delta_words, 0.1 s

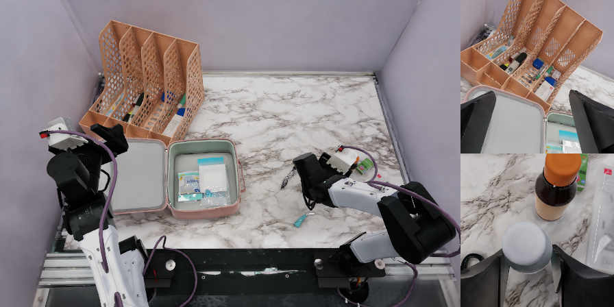R 337 916 455, 61 46 65, 74 -3 -67, 45. L -315 657 436, -13 6 99, 91 -40 14, 89. Camera 968, 1 87 50, 100 -1 0

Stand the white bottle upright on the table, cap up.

R right 1 up 3 away 4 tipaway 3 cw 1 close 7 L right 0
